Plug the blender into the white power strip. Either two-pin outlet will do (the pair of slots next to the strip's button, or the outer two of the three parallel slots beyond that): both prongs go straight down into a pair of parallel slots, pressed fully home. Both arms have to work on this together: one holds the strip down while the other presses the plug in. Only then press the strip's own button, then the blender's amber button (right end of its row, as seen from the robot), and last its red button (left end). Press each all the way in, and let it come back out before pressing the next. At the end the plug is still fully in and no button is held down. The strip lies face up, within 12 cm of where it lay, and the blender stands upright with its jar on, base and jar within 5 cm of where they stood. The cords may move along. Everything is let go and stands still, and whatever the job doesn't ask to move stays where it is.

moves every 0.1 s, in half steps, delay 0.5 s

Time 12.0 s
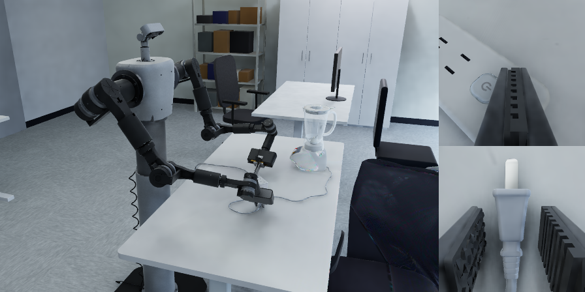C520 R549721661522576561594500466028e447659617 L547713729462557428412500547000e493676809

R499500503500500500487
R500500500500500500487
R500500500500500500487
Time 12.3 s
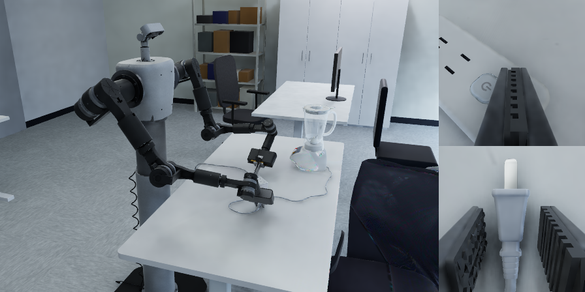C520 R549721661522576561594500466028e447659617 L547713729462557428412500547000e493676809

hold
R500488500
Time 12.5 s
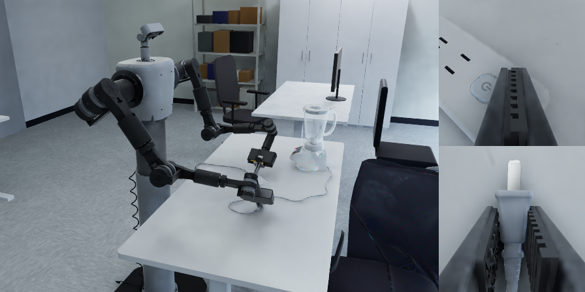C520 R549721661522576561594500465014e447658617 L547713729462557428412500547000e493676809

R500476500
R500472500
R500472500
R502484499
R502496499
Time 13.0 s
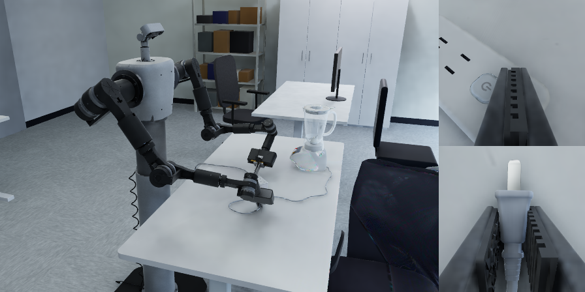C520 R549721661522576561594500465014e447659617 L547713729462557428412500547000e493676809

hold
hold
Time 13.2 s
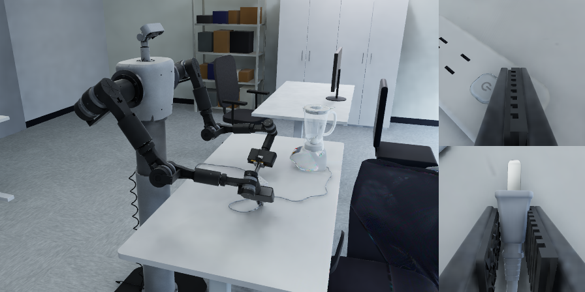C520 R549717661523576561594500465014e447659617 L547713729462557428412500547000e493676809

R499480504
R501462508499498498490
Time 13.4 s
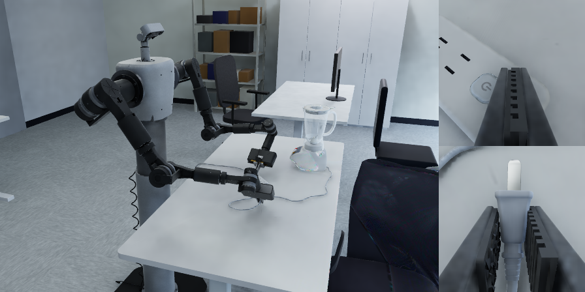C520 R549715661523576561594500465014e447659616 L547713729462557428412500547000e493676809

R505452519491482476490
R505446530486470456490
